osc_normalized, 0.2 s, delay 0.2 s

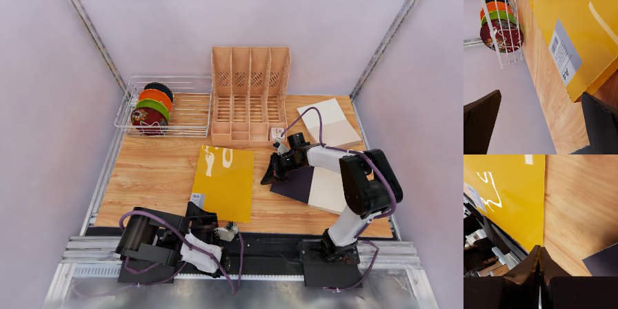R 251 -96 51, 1 74 -68, -4 -68 -74, 0. L 120 160 66, 95 8 -31, -31 -4 -95, 82. Camera -108 14 855, 51 2 -86, 1 -100 -1

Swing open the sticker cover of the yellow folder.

[0.000, 0.000, 0.000, 0.000, 0.000, 0.000, 1.00, -0.028, -0.001, -0.007, 0.016, -0.006, -0.059, -0.97]
